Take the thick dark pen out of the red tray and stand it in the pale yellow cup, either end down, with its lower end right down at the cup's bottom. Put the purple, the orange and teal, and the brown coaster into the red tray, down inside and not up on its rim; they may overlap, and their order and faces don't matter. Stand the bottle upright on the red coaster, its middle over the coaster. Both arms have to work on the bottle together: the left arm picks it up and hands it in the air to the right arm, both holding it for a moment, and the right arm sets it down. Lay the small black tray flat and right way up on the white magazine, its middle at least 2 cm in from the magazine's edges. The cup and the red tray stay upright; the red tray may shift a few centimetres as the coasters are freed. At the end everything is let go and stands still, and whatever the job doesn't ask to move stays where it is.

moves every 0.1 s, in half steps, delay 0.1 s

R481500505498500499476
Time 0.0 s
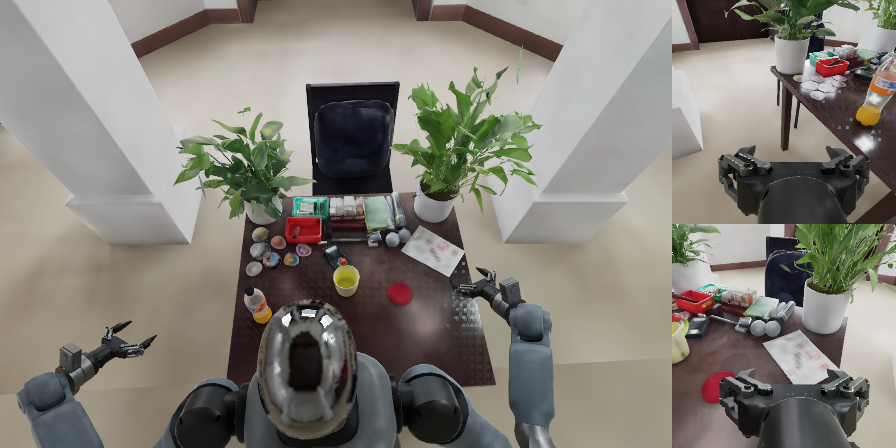C557 R597786384471560574592497539103e601747239 L343786338537557573590499456104e378743219

R463500511494500498476
R439498518493496497482
R429496521493496495500e527480524
R430496519495496496500e531474524
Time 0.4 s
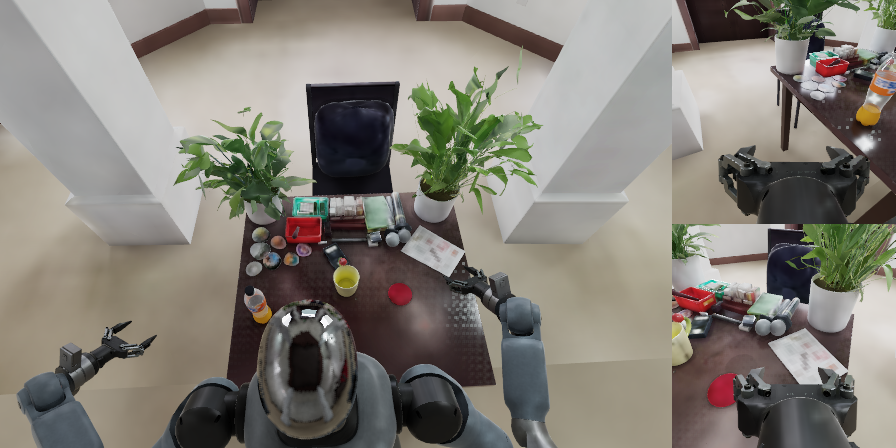C557 R590786386472563572592497539080e603747242 L343786338537557573590499456104e378743219

R427500514493496495500
R428502518491496496500
R422496522491494496500e574408556
R453502509493496495500e553424539
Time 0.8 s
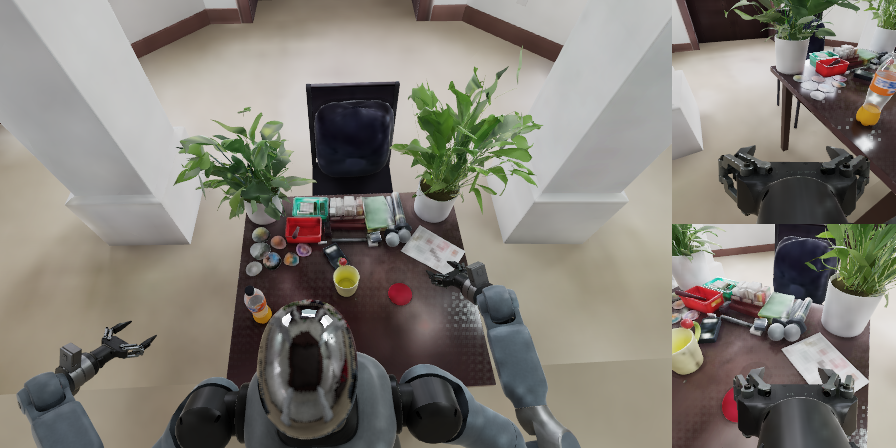C557 R576786391472568568592497540080e611739249 L343786338537557573590499456104e378743219

R453506504495496496500
R439506512493498497500
R423498520491496494500e541430586
R454498512496496494500e531434562
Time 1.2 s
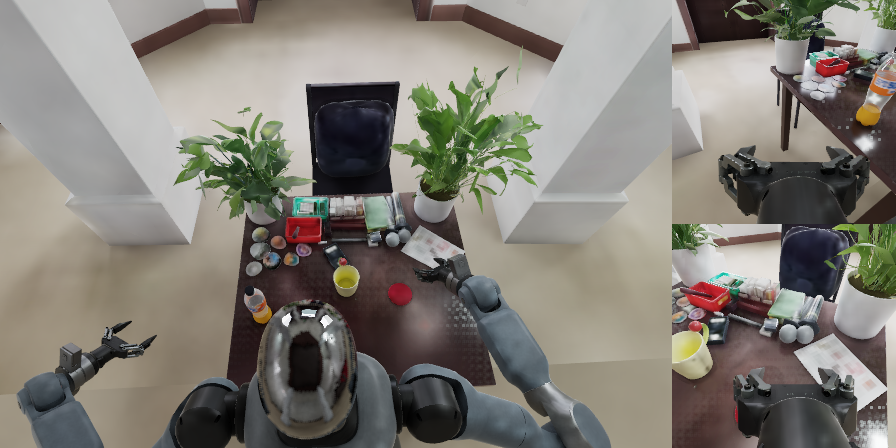C557 R565787393473572564591497541080e619728259 L343786338537557573590499456104e378743219

R455498510495496496500
R440504514493498497500
R424494523493496497500e509464594
R455494514e508460564
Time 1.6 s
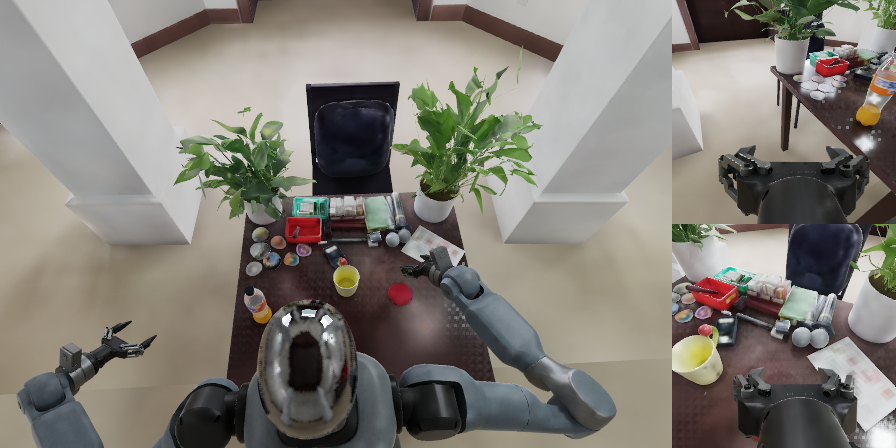C557 R554787396474576560590497543080e623720274 L343786338537557573590499456104e378743219

R458492518498498495500
R440498519493498495500
R424494523493496497500
R459492520
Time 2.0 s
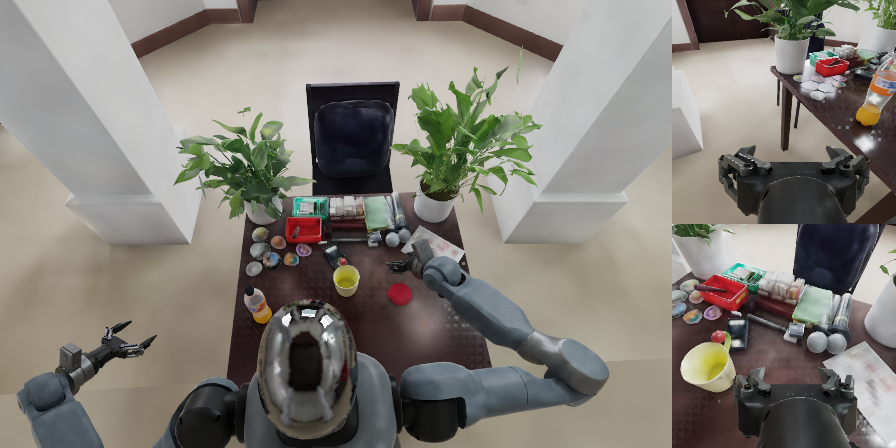C557 R542788399475579556590497544080e623715289 L343786338537557573590499456104e378743219

R458492519497498497500
R447500519493500495500
R427496524493496495500
R458496518
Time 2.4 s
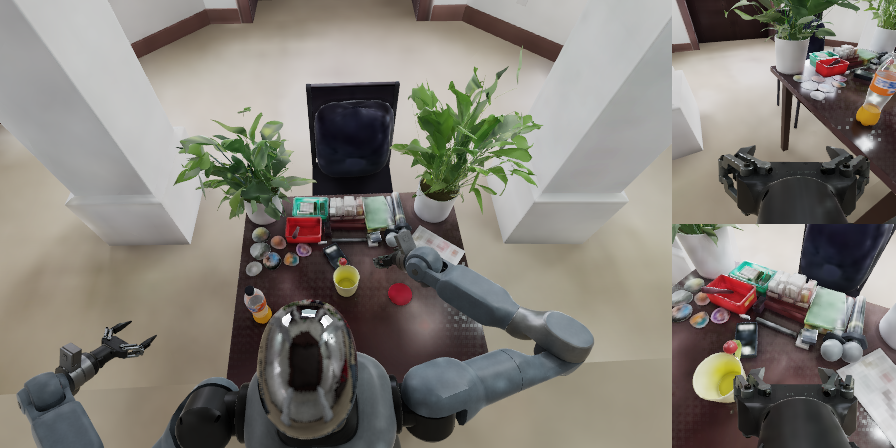C557 R532787402477582552589497545080e619712303 L343786338537557573590499456104e378743219

R460496518497498497500
R448502517491500494500e463478575
R428498522491498494500e450474590
R459496520
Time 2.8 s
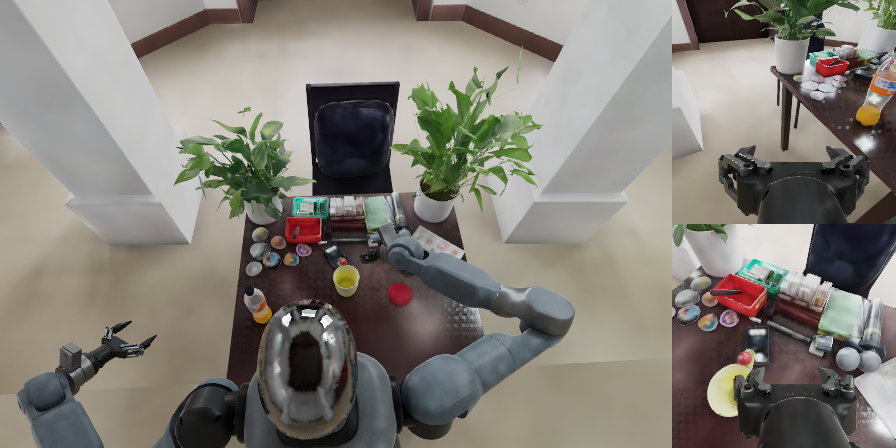C557 R521787405478585547589497546080e613709317 L343786338537557573590499456104e378743219

R462502519496498498500
R449512520493498497500
R431512526491498494500e436480578
R462506519495500496500e457470552
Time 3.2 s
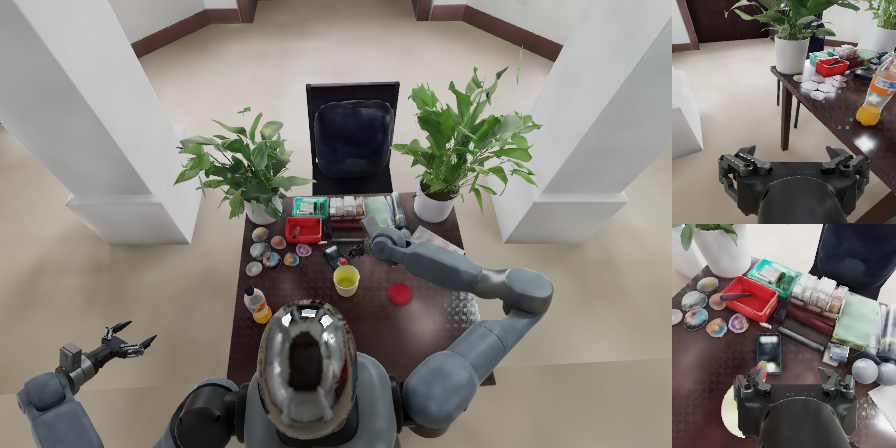C557 R510788408479588543588497548080e604707329 L343786338537557573590499456104e378743219

R469516524495500496500
R460534525491500494500
R444540527490498494500
R473528519493500497500e454472539
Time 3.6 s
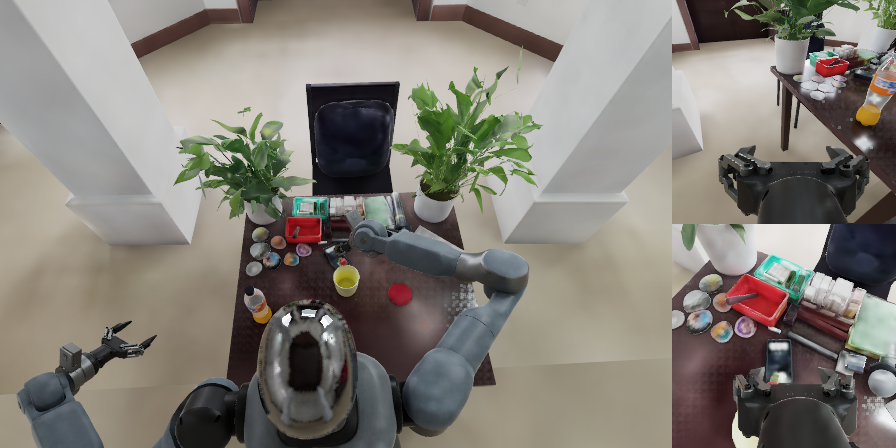C557 R500793412481590539587497549080e594704340 L343786338537557573590499456104e378743219

R486530518494500498500e462468530
R491534522495500496500
R482538517493498495500
R488534514495500496500
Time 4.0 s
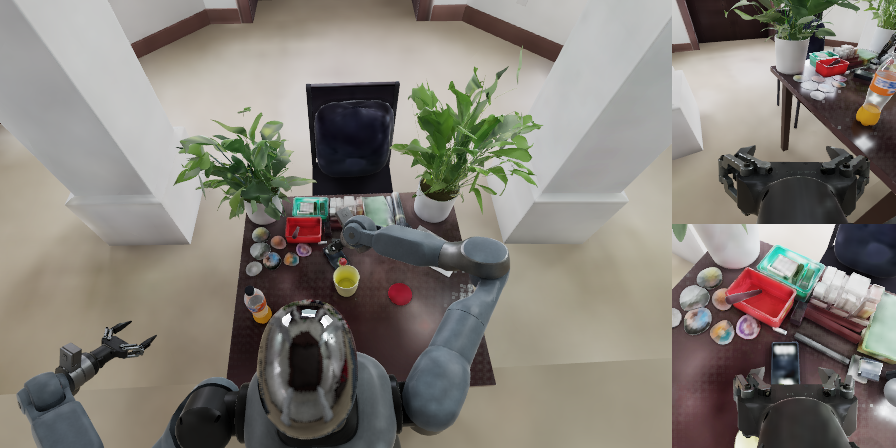C557 R495799416483592534587498550080e585701346 L343786338537557573590499456104e378743219

R490528513497500497500e463474522
R495518507e471460518
R502508512499500497500
R501512509
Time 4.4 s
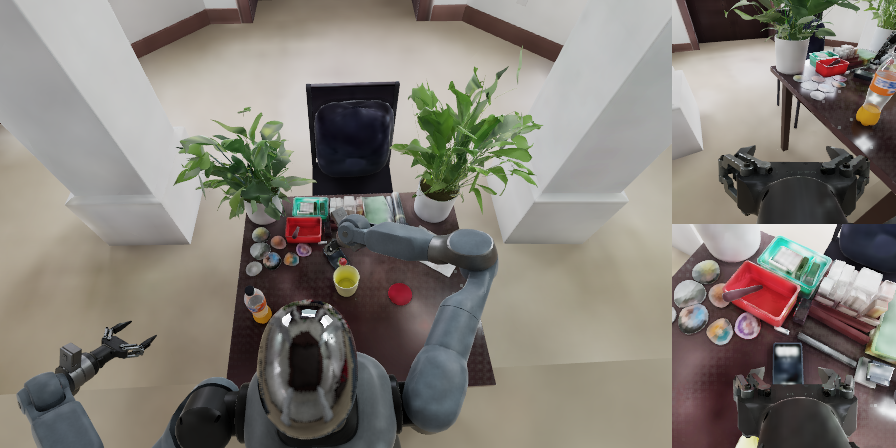C557 R493804417484593532587498550080e578697350 L343786338537557573590499456104e378743219

R498516504e476476512
R498518504498500499500e471466514
R501512509
R501512509499500497500
